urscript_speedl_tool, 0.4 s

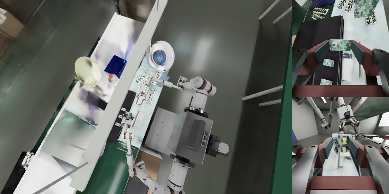R -63 1240 242, -36 -1 -93, -93 0 36, 41. L -168 1250 142, 0 77 64, 93 23 -28, 53. Camera 1418, 0 97 24, 100 0 0

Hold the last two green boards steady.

speedl(in_tool([0.000, 0.000, 0.000, 0.00, 0.00, 0.00]), a=5) # right
rq_move(255) # right
speedl(in_tool([-0.223, -0.088, 0.031, -0.05, -1.26, 0.15]), a=5) # left
rq_move(215) # left
